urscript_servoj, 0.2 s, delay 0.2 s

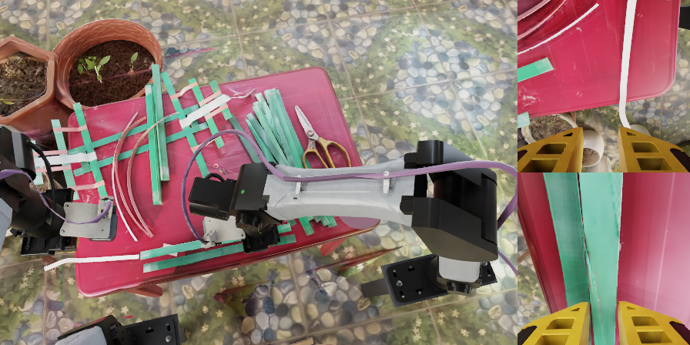R joints 65 115 82 -57 -1 -23, 153 22 26, -2 -1 -100, 100 -3 -2, 15. L joints 8 76 58 -73 0 107, 203 340 111, -2 0 -100, -99 16 2, 18. Camera 3 54 743, 36 -8 -93, -22 -98 0
servoj([1.1322, 2.0158, 1.4230, -0.9923, -0.0139, -0.4086]) # right
rq_move(215) # right
servoj([0.1380, 1.3306, 1.0099, -1.2659, -0.0048, 1.8639]) # left
rq_move(205) # left

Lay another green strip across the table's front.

servoj([1.1482, 2.0282, 1.3978, -0.9439, -0.0106, -0.4364]) # right
rq_move(255) # right
rq_move(201) # left
